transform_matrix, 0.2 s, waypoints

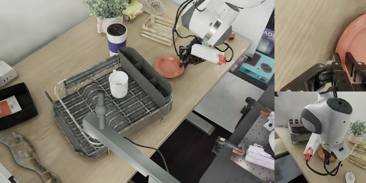R 517 -87 21, 30 23 -92, 75 53 38, 16. Camera 102 780 988, 38 -50 -78, -78 -63 2
matrix: -0.583 0.754 0.302 0.517 0.812 0.534 0.234 -0.087 0.015 0.382 -0.924 0.021; gripper: 0.016

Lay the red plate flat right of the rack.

matrix: -0.583 0.743 0.327 0.521 0.812 0.534 0.235 -0.086 0.000 0.403 -0.915 0.020; gripper: 0.000
